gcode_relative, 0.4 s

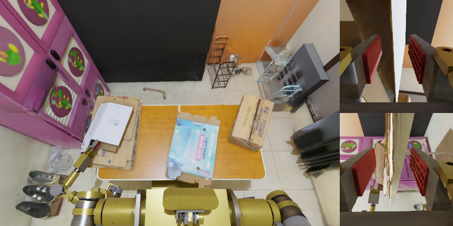R 110 -188 2, 80 60 -7, -5 -5 -100, 40. L 394 579 123, 91 -39 -16, 14 -7 99, 30. Camera 54 49 1323, 43 2 -90, 0 -100 -2

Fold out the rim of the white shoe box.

T1 G91 G1 X17.0 Y13.0 Z-1.9 A0.8 B-1.0 C-0.1 S41.2
T2 G91 G1 X21.3 Y-8.5 Z-4.4 A0.0 B0.0 C0.0 S31.7
